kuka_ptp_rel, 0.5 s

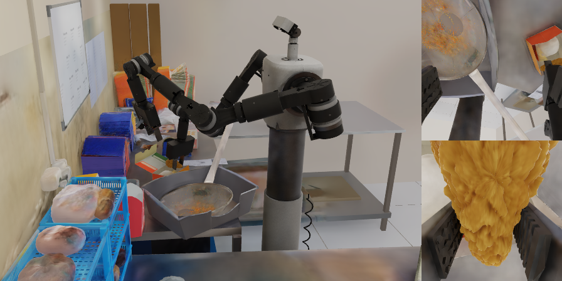R joints -55 90 53 -92 9 119 87, 485 -159 67, 14 -16 -98, -77 -64 -1, 34. L joints -161 -104 132 -52 -58 118 -80, 578 114 324, -28 -14 -95, 43 -90 0, 80. Camera 513 1715 877, -9 -93 -34, -99 10 0

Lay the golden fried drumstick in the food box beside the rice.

R: PTP_REL {A1 -1.58, A2 -0.75, A3 -0.43, A4 0.42, A5 -0.30, A6 -2.16, A7 0.12}
R: GRIP(22.6)
L: GRIP(80.0)
